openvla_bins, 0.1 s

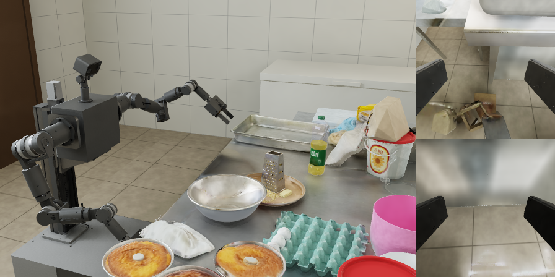R -215 527 1723, 68 73 -3, -38 32 -87, 86. L 126 -116 2584, 73 69 5, -29 37 -88, 86. Base. Head 0 26. Camera 806, 0 -94 -34

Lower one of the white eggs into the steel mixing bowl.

128 128 128 128 128 128 255 121 107 116 130 135 128 255 128 128 128 128 128
